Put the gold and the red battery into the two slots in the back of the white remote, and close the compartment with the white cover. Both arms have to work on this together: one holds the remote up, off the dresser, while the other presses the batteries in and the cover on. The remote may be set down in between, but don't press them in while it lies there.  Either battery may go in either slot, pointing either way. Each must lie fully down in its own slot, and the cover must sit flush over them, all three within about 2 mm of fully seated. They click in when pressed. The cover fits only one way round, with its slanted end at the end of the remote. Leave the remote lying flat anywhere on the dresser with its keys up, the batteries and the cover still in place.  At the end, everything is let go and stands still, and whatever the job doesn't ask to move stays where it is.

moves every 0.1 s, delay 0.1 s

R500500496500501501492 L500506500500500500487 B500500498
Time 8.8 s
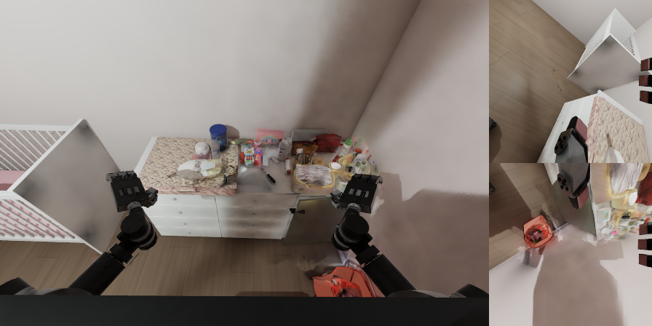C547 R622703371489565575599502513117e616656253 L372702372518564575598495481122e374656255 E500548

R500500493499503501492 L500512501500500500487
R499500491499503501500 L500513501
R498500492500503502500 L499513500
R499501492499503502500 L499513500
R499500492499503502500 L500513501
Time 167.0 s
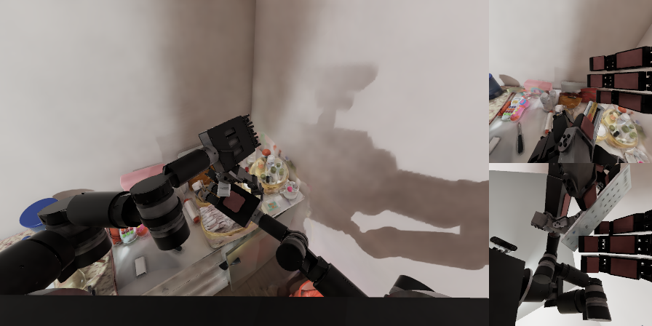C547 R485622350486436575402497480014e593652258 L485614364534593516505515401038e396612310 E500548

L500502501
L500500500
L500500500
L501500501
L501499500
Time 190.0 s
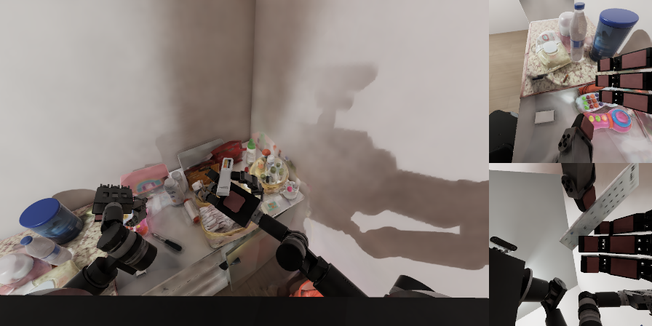C547 R485622350486436575402498480014e593652258 L384681336525589537597479485060e383653244 E500548

L466512453497492515500e498501462
L472507458498494514500e498499466
L478504464498496512500e498498471
L484502471499497509500e498498477
L489501480499498507500e499498484
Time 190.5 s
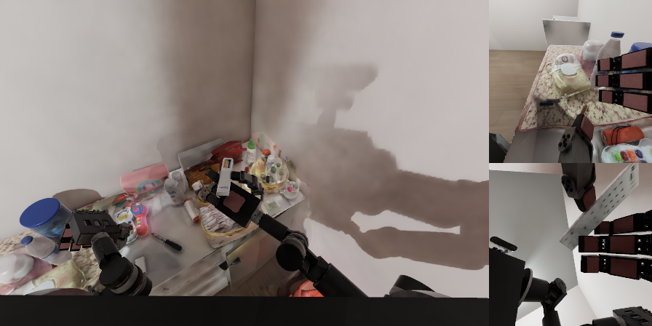C547 R485622350486436575402498480014e593652258 L369685315498594535600503497060e382653226 E500548

L494500488499499504500e500499491
L498500496e500500496
hold
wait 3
L500506500
L500511500
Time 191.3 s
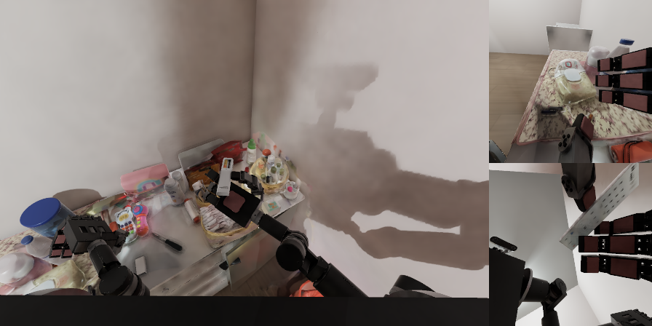C547 R485622350486436575402498480014e593652258 L366686310491594534599510500060e382653222 E500548

L499511499
L499510499
L500510500
L500509500
L499506500
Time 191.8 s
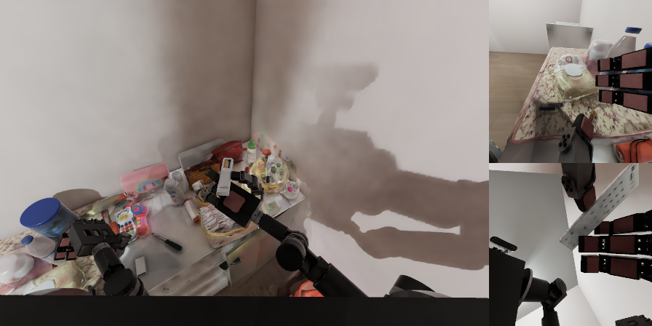C547 R485622350486436575402498480014e593652258 L366691309491594534600510500060e381653221 E500548

L499505500
L500506500
L500506500
L500505500
L500505500
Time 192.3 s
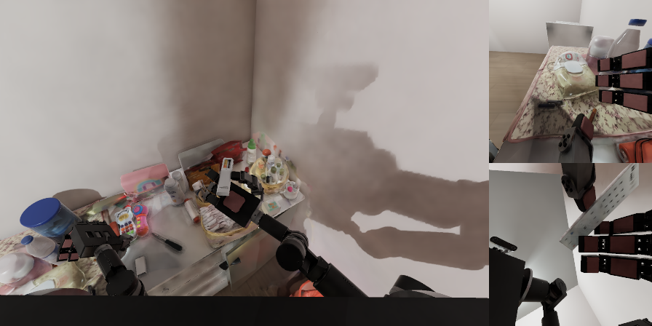C547 R485622350486436575402498480014e593652258 L366694309491594534600510500060e381653221 E500548

L499504500
L499504500
L500504500
L500503500
L500503500
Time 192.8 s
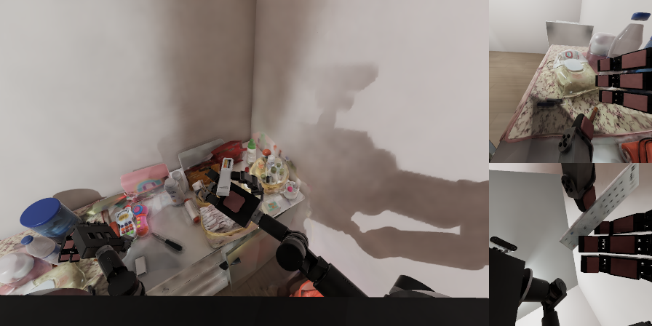C547 R485622350486436575402498480014e593652258 L365697309491594534599510500060e381653221 E500548

L500502500
L500502500
L500503500
L500502500
L500502500
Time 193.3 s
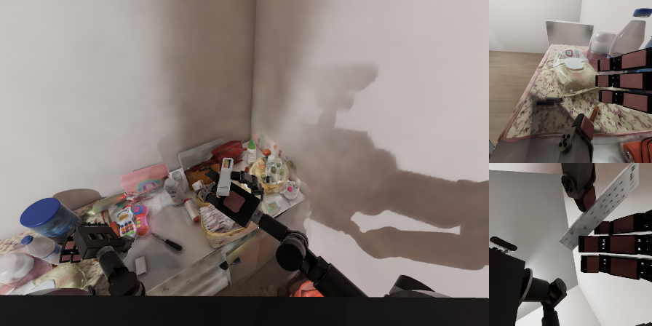C547 R485622350486436575402498480014e593652258 L365698309491594534599510500060e381653221 E500548

L500503500
L500502500
L500502500
L500503500
L499502500
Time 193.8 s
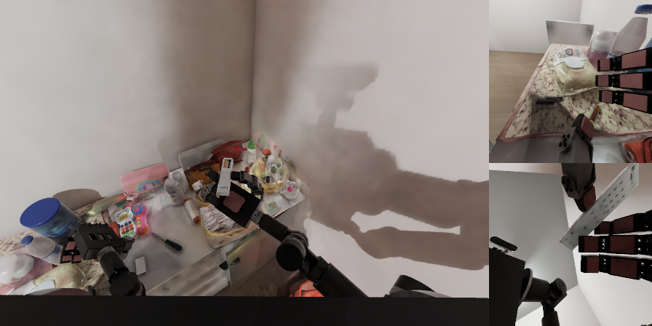C547 R485622350486436575402498480014e593652258 L365699309491594534599510500060e381653221 E500548

L499501500
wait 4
L500501500500500500507
L499502501500500500507
L498502501
L498501500
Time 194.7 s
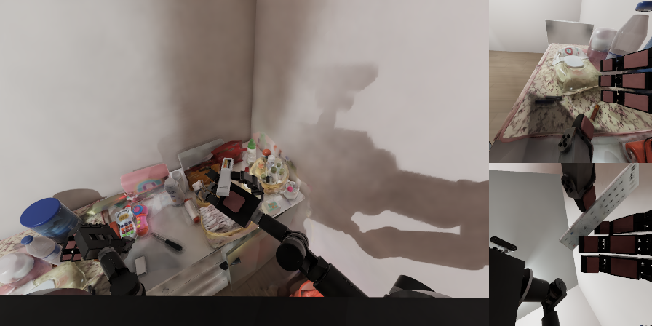C547 R485622350486436575402498480014e593652258 L365700310491594534599510500066e381653221 E500548

L499501500500501500500
L499502501
L498502501
L498502501
L498502501
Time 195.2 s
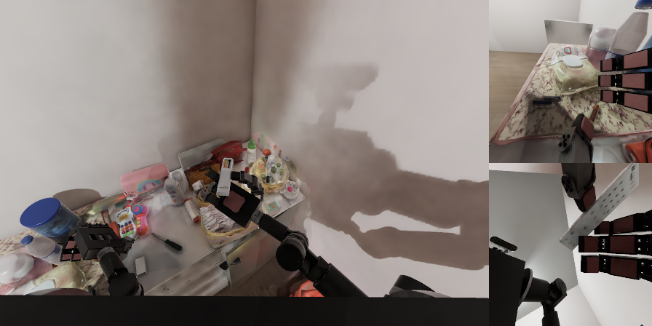C547 R485622350486436575402498480014e593652258 L364701310491594534599510499066e380653221 E500548

L498502500500501500500
L499502500
L499502500
L498501501
L498501501
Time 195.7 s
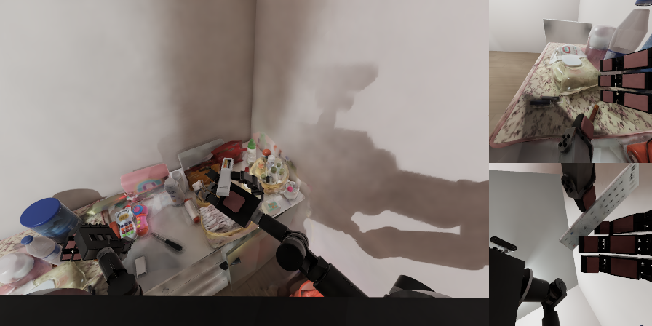C547 R485622350486436575402498480014e593652258 L363702310491594534599510498066e379652221 E500548

L498502501500501500500
L498502501
L499502500
L499502500
L499502501
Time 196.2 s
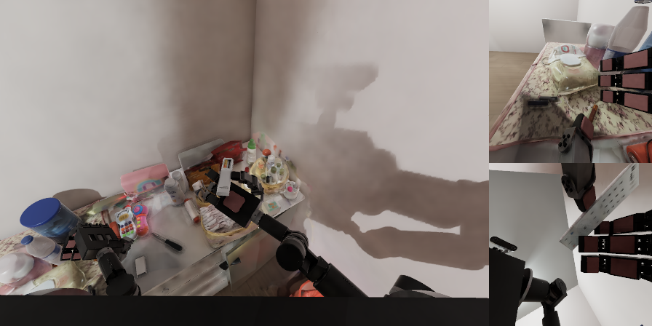C547 R485622350486436575402498480014e593652258 L362702311492594534599510497066e378652221 E500548

L499502501
L499502500
L499502500
L500502500500501500500
L500503500
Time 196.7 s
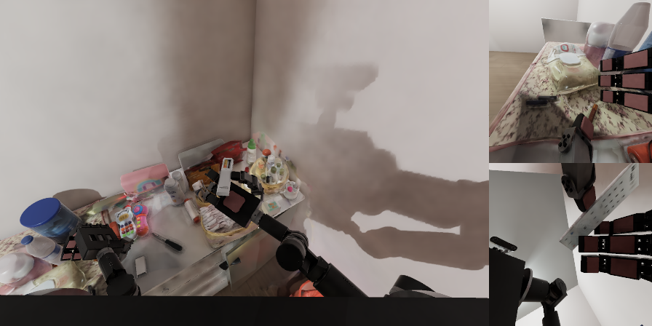C547 R485622350486436575402498480014e593652258 L362703311492594534599510497066e377652221 E500548

L499503500
L499502500
L500502500
L500503500
L500503500
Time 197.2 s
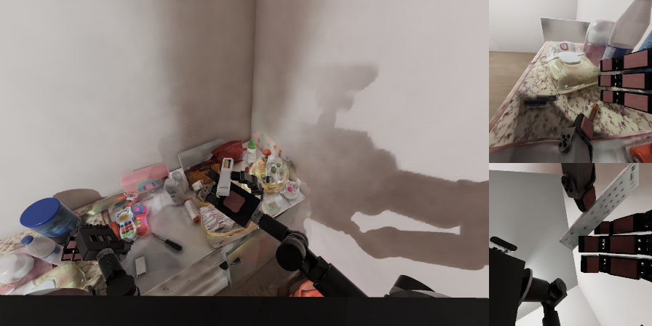C547 R485622350486436575402498480014e593652258 L362705311492594534599510496066e377652221 E500548

hold
L500502500
L500503500
L500500500
L500500500
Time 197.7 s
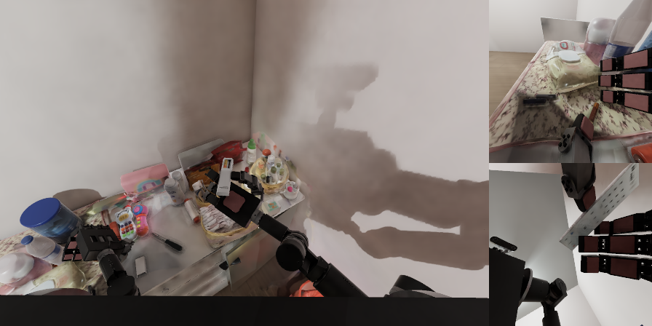C547 R485622350486436575402498480014e593652258 L362706311492594534599510496066e377652221 E500548

hold
hold
L500501501500500500493
L500502501500500500493
L499502501
L499502502
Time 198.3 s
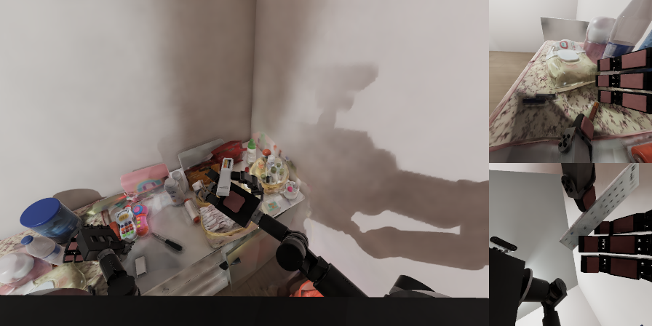C547 R485622350486436575402498480014e593652258 L361706311492594534599510496058e377652221 E500548

L500502502
L500502501
L499502501
L500502501
L500503500
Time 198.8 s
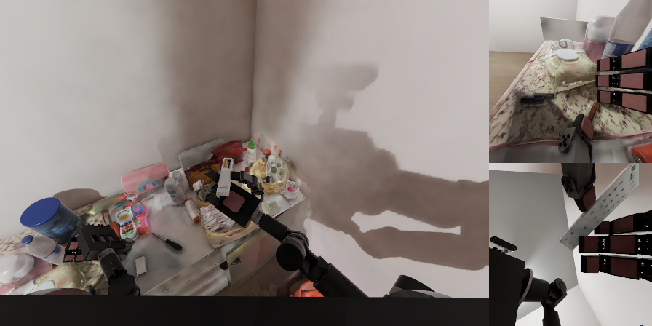C547 R485622350486436575402498480014e593652258 L361707312492594534599510496058e377652222 E500548

L500503500
L500502501
L500502501500500500481
L501502500500500500481
hold
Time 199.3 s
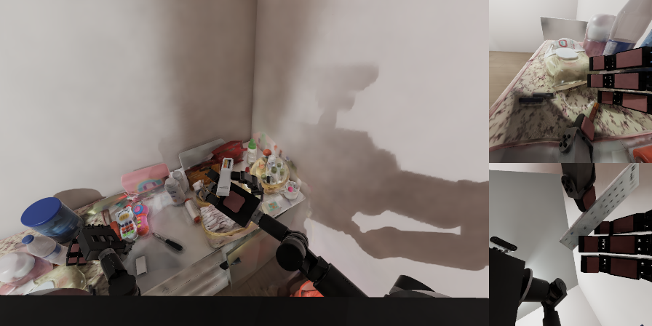C547 R485622350486436575402498480014e593652258 L361708312491594534599511496039e377652222 E500548

hold
hold
hold
L500496500
L500492500
L500485500
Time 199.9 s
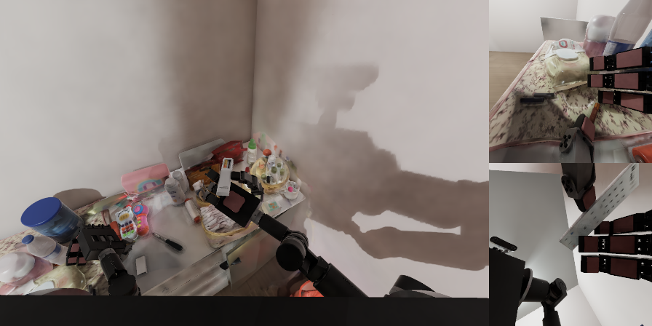C547 R485622350486436575402498480014e593652258 L361707312492594534599510496039e377652222 E500548

L500478500
L500465500
L500453500
L501473501
L501496502
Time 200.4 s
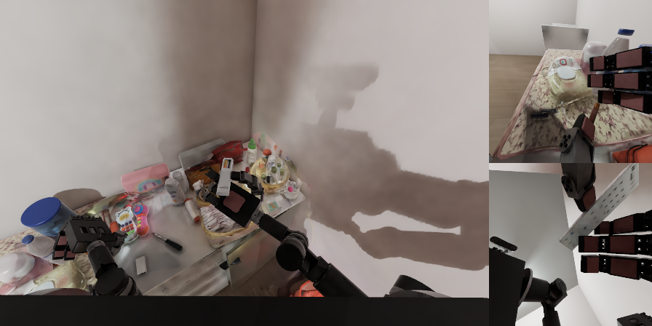C547 R485622350486436575402498480014e593652258 L361690312491594534599511496039e377652221 E500548

hold
hold
R500501500503500499500
R500502500505500499500
R500503501505500499500
R500503500505500499500
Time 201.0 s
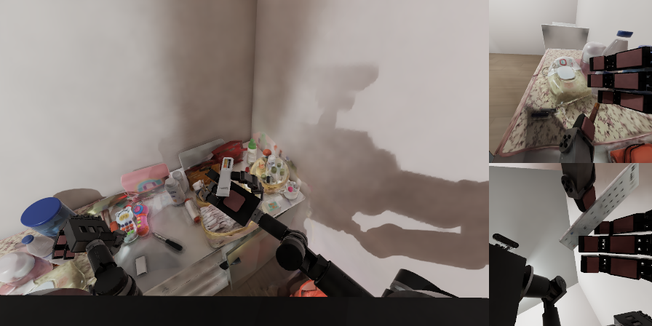C547 R485623350486432572402499480014e595652262 L361689312492594534599510496039e377652221 E500548

R500503500505500499500
R500503500505500499500
R500502500505499499500
hold
hold
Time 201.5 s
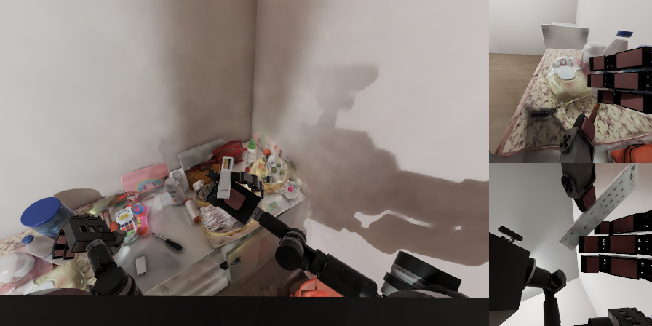C547 R485624350484426566402502479014e601650271 L361689312492594534599510496039e377652221 E500548

hold
hold
hold
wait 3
L503499503500501499500e499500501
L511497513501503497500e501501509
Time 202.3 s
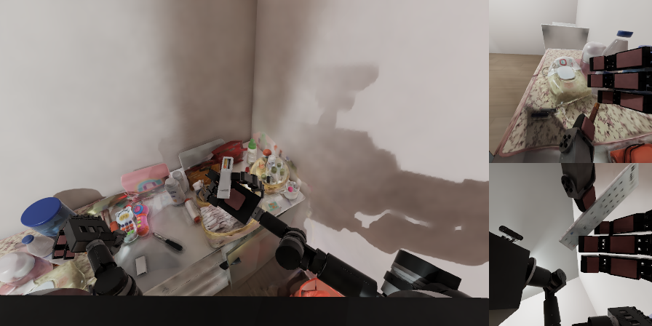C547 R485624350484426566402503479014e601650271 L361689312492594534599510496039e377652222 E500548

L522494526501505494500e503503520
L533489538501508492500e505503532
L543483549502511491500e506502540
L553475555502515490500e507500548
L563466559502518489500e508497554
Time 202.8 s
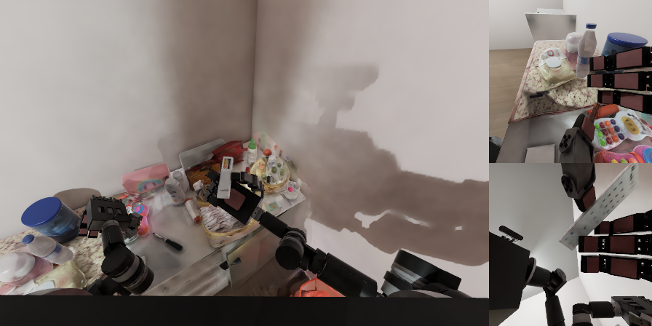C547 R485624350484426566402503479014e601650271 L379683331511593535598496480039e379653238 E500548

L570457560503521490500e509492559
L576448556504525492500e509487561
L580441549505527494500e510481562
L582435541506528497500e511476562
L581433530506530500500e511470560
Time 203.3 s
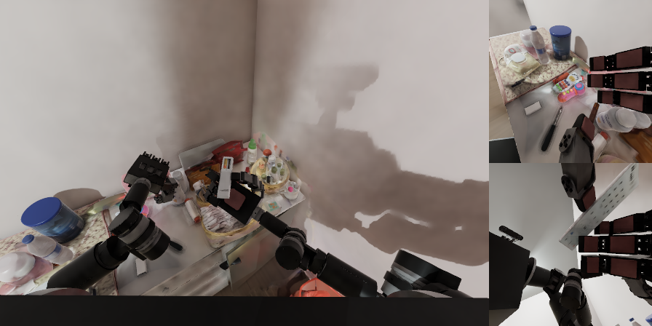C547 R485624350484426566402503479014e601650271 L420657361539588527577485438039e384646269 E500548

L578434519507530503500e510466556
L573437509507529505500e510463552
L566443499507527507500e510462546
L557450493508525508500e509462539
L548459489507522509500e508464533
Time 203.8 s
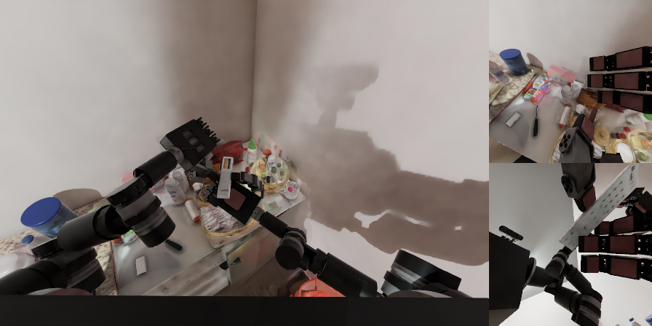C547 R485624350484426566402503479014e601650271 L460624366543589514532500405039e389627297 E500548

L538468487506518509500e508467527
L530476487505515507500e506473520
L520484490503511506500e504480514
L511491494502506504500e503488508
L504496498e501496503
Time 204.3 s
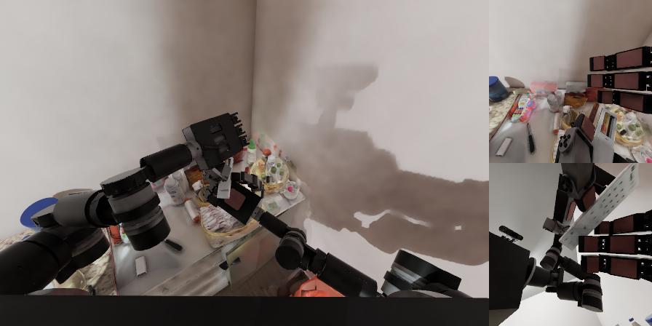C547 R485624350484426566402503479014e601650271 L477610360533594511503510401039e392613309 E500548

hold
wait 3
L504502500
L508503501500500499500
L508504502
L506504502
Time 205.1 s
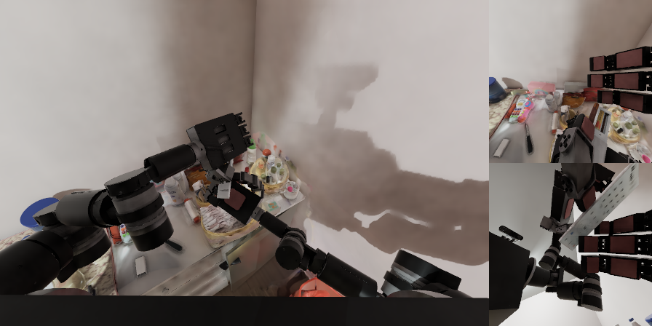C547 R485624350484426566402503479014e601650271 L479610361533594511502511401039e394612309 E500548

L506503501500500499500
L506502501
L505502501
L504502501
L504502501500500499500
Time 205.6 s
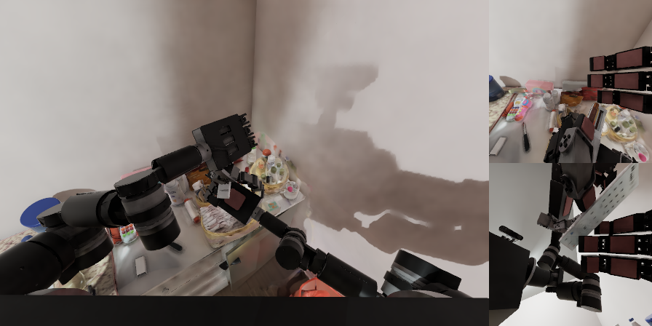C547 R485624350484426566402503479014e601650271 L482612361534593511502511401039e396613309 E500548

L504502501
L503502501
L503501500
L503501500
L502501501
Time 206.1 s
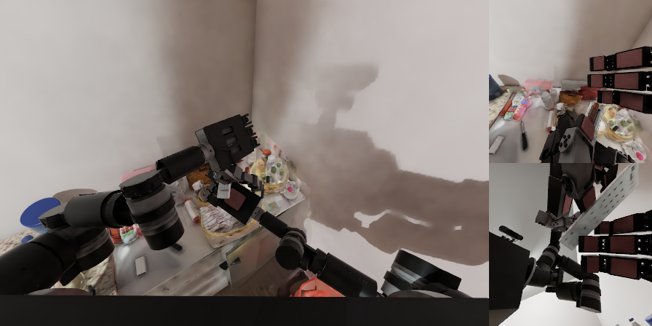C547 R485624350484426566402503479014e601650271 L484612362535593511502511401039e397613308 E500548

L502501501
L502501500
L502501500
L503501501500500499500
L503502501
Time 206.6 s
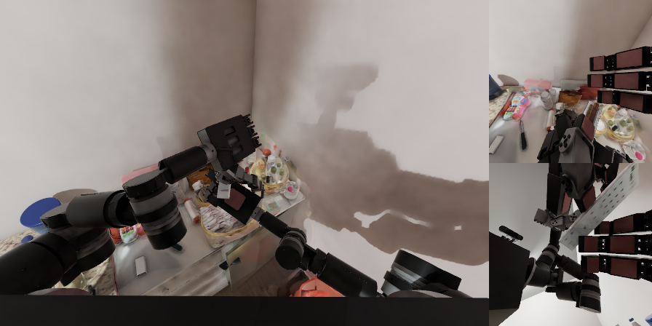C547 R485624350484426566402503479014e601650271 L486613362535593511502511401039e397613309 E500548

L502502500e497496503
Le497495504
L501500501
L502501501
L502501501
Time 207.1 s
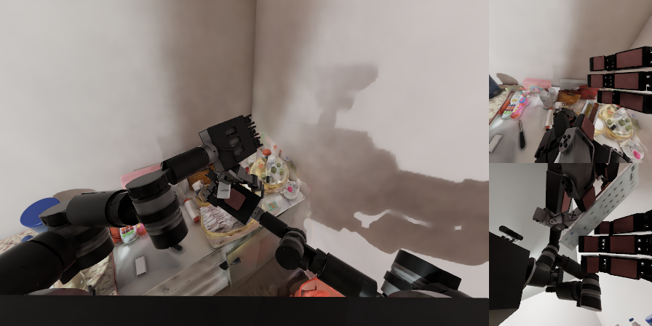C547 R485624350484426566402503479014e601650271 L487613362536593511502511401039e397612309 E500548

hold
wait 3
L500501500
L500502501
L500503501
L500503501
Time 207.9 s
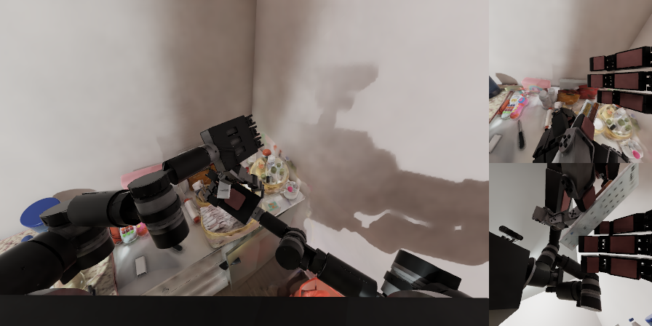C547 R485624350484426566402503479014e601650271 L487614363536593511502511401039e397613309 E500548

hold
hold
L500502501
L500503502
L500502502
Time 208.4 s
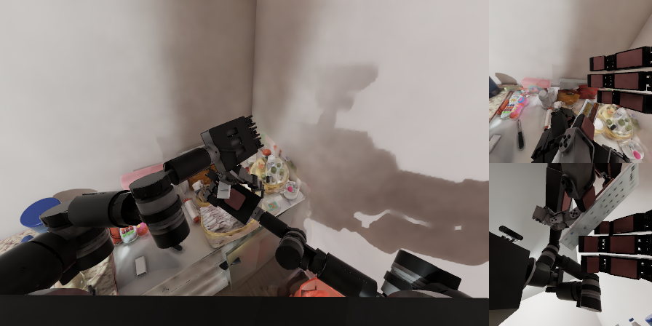C547 R485624350484426566402503479014e601650271 L487615363536593511502511401039e397613309 E500548

hold
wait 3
L500501500
L500502501
hold
hold
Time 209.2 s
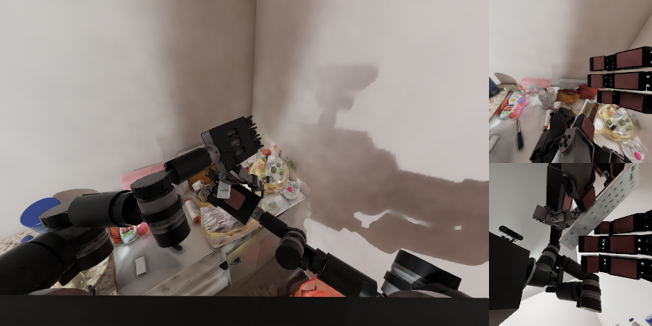C547 R485624350484426566402503479014e601650271 L487615364536593511502511401039e397613309 E500548

hold
hold
hold
L500501501
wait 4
L501502501
L501502501
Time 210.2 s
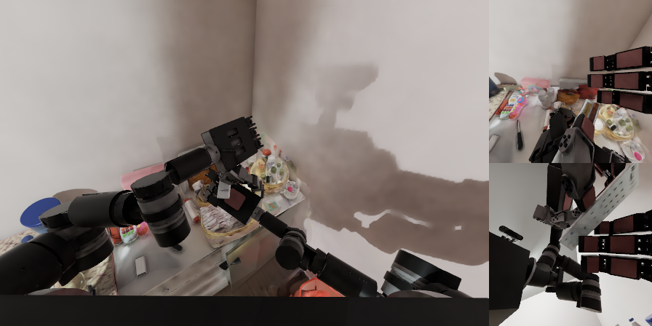C547 R485624350484426566402503479014e601650271 L487616364536593511502511401039e397613308 E500548

hold
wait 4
L500501501
L500502502500500499500
hold
hold
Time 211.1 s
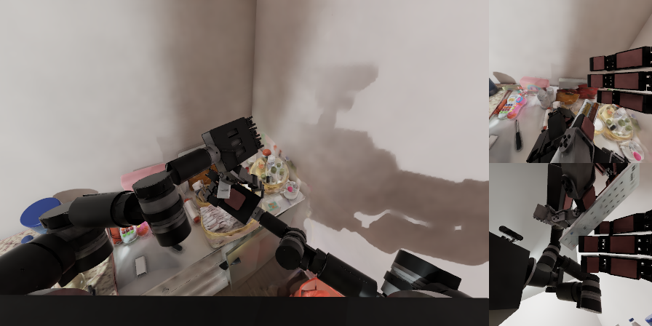C547 R485624350484426566402502479014e601650271 L488616364537592511502511401039e396614308 E500548

hold
hold
L500500499
L499499498
L500499498
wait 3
